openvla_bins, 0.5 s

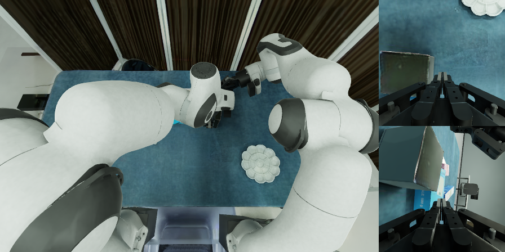R 122 -164 868, -90 37 22, -32 -26 -91, 1. L 95 -22 798, 17 39 90, -10 92 -38, 1. Camera 870, 0 -38 -92

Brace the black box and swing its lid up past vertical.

133 136 154 128 130 130 0 133 130 151 129 129 129 0
